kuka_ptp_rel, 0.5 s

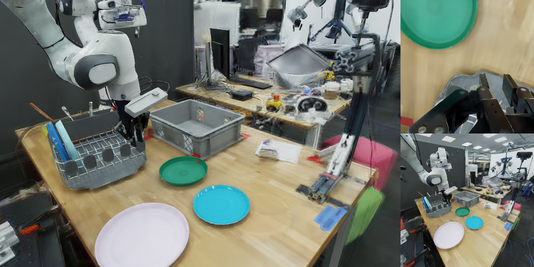R joints 15 11 7 -142 10 160 -98, 470 191 176, 8 12 -99, -94 -32 -12, 25. Camera 238 -531 540, 50 75 -43, 81 -58 -5

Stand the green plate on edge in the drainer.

PTP_REL {A1 -6.29, A2 5.63, A3 4.03, A4 -3.24, A5 1.26, A6 16.59, A7 -6.28}
GRIP(25.7)
